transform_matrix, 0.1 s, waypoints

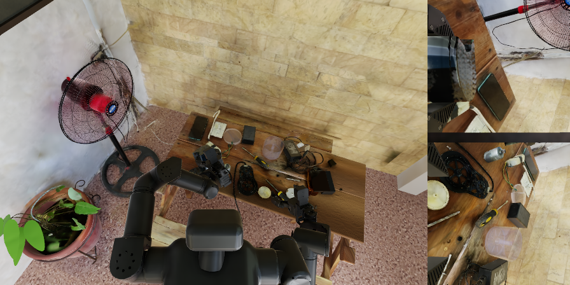R 375 -339 133, 78 23 -58, 29 -96 1, 108. L 582 38 106, 72 38 -58, 51 -86 7, 79. Camera -98 0 1244, 55 -1 -83, 0 -100 1
right matrix: 0.553 0.285 0.783 0.375 0.174 -0.958 0.226 -0.339 0.815 0.011 -0.579 0.133; gripper: 0.108
left matrix: 0.470 0.507 0.723 0.582 0.340 -0.860 0.381 0.038 0.815 0.067 -0.576 0.106; gripper: 0.079

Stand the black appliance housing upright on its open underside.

left matrix: 0.255 0.289 0.923 0.579 0.144 -0.955 0.260 0.026 0.956 0.067 -0.285 0.107; gripper: 0.038
